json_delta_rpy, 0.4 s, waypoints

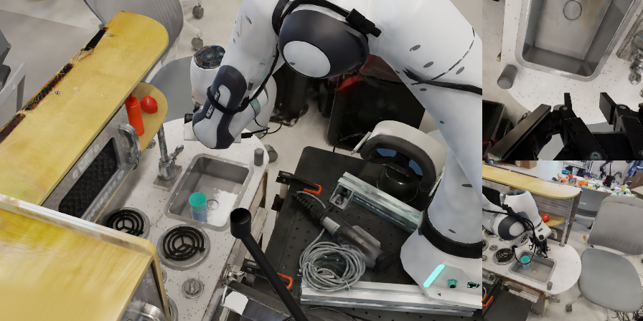R 591 -213 143, 15 -27 -95, 93 36 4, 40. Camera 174 659 1043, 25 -65 -72, -93 -36 0

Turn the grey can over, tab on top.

{"arm": {"position": {"x": -64.5, "y": -41.5, "z": -27.0}, "rotation": {"roll": -12.6, "pitch": 0.0, "yaw": -40.9}, "grip": 0.64}}
